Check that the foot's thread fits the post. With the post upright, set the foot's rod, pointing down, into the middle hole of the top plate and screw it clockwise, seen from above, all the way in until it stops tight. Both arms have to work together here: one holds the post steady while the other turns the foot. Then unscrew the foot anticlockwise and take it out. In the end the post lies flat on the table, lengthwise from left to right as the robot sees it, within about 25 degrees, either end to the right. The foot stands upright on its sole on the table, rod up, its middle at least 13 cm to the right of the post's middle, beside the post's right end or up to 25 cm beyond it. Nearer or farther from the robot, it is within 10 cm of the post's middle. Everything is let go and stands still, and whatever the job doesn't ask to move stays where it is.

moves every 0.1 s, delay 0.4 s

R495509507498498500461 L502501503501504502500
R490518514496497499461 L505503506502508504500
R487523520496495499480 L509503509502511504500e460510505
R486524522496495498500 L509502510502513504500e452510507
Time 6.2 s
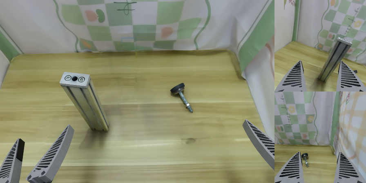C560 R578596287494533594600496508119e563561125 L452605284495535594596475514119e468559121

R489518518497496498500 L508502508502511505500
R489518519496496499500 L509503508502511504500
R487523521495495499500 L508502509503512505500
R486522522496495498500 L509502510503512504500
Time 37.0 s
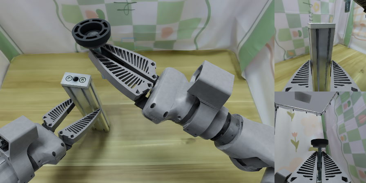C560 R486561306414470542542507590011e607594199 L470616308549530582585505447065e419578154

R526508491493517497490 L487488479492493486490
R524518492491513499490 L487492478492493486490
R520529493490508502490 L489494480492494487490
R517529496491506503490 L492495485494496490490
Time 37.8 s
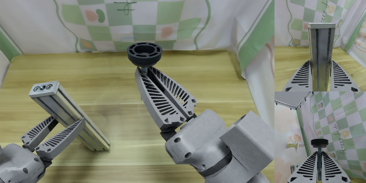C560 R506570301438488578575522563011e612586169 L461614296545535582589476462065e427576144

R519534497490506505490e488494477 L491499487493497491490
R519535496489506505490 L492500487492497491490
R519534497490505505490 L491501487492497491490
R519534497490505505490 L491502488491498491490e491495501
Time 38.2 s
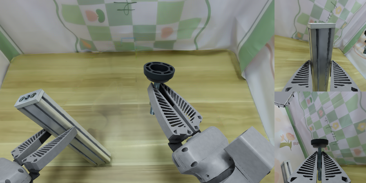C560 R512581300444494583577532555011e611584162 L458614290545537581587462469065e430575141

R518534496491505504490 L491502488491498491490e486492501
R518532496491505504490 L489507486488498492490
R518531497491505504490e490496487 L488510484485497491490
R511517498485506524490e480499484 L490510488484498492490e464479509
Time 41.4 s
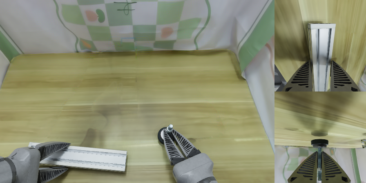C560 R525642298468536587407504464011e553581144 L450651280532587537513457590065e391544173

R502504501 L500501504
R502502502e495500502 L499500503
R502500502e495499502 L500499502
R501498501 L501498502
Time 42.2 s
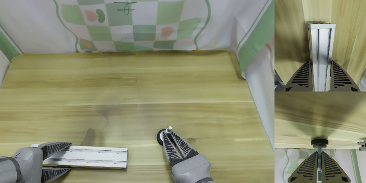C560 R525646298468537587407503464011e552581146 L450654281532587537509459591065e392547174

L501498502
hold
hold
hold
hold
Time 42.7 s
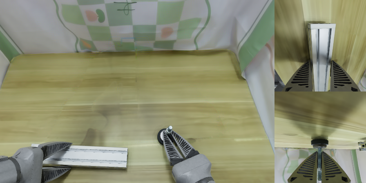C560 R526645298468536588407504464011e552581146 L451654281532587537509458590065e392547174

R500500500500500500538 L500500500500500500524
R500499500500500500538 L500500500500500500524
R502496494500500500528 L497492497500500500521
R504492488500500500506 L494486494
R507477482 L494480487498495500500
R508463478 L493474485498490500500
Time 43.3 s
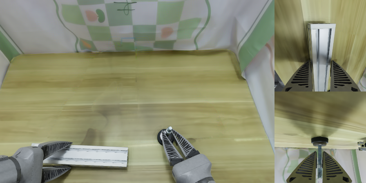C560 R526645298468536588407504464031e552581145 L451653282532587537509458590075e392547173

R507464478 L493476484498488499500
R505470479 L493480485498488499500
R502485487 L496490489499493499500
R499497494 L499499493
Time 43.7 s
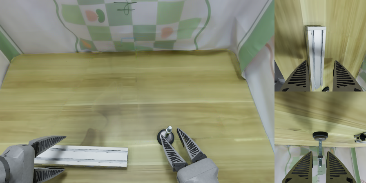C560 R528638294468535588407505464047e553577141 L448645282530587540505457590086e392545168

R498502498 L499502496
R498501499 L500501498
R498501499 L500501498
hold
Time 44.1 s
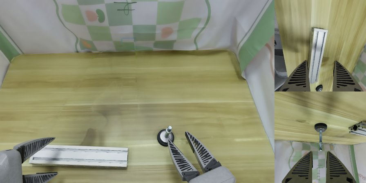C560 R531628288468536588407505465047e553569134 L446637278525587543493457590086e395545160

hold
hold
hold
hold
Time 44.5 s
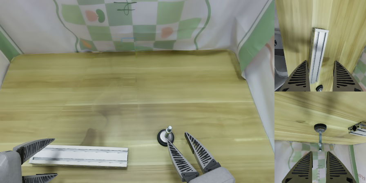C560 R530628288468536588407504464047e553569133 L446638278525587543493458590086e395545159

hold
hold
hold
hold
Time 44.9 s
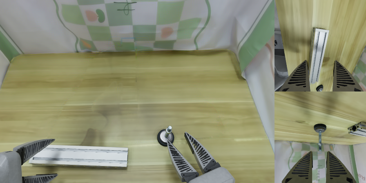C560 R530628288468536588407504464047e553569133 L446638278525587543493458590086e395545159

hold
hold
hold
hold
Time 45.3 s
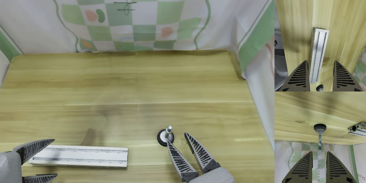C560 R530628288468536588407504464047e553569133 L446638277525587543493458590086e395545159

hold
hold
hold
hold
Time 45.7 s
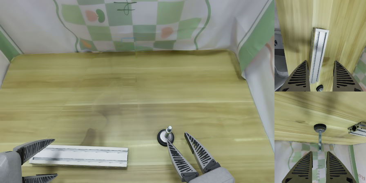C560 R530628288468536588407504464047e553569133 L446638277525587543493458590086e395545159

done
